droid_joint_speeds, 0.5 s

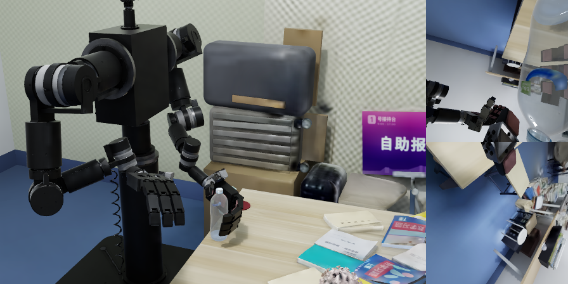R joints 95 -78 -132 -110 -90 86 64, 351 -477 256, 93 1 -36, 0 -100 -3, 117, tips -37 84 167, 69 210 227, 65 238 202, 64 257 170. L joints 65 108 141 49 70 -23 5, 383 -143 163, 44 -65 62, -33 53 78, 90, tips -29 -95 160, 4 -190 194, -1 -214 169, -3 -231 139. Camera 939 -1678 1000, -32 88 -34, 94 34 0

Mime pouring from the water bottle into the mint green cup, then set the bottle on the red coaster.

[0.00, 0.00, 0.00, 0.00, 0.00, 0.00, 0.00, 0.00, 0.000, 0.000, 0.000, 0.000, 0.000, 0.000, 0.000, 0.000, 0.000, 0.000, 0.000, 0.000, -0.25, 0.21, 0.33, -0.47, 0.14, -0.14, -0.54, 0.88, 0.018, -0.010, -0.010, -0.074, 0.153, -0.120, -0.074, 0.161, -0.117, -0.072, 0.160, -0.107]
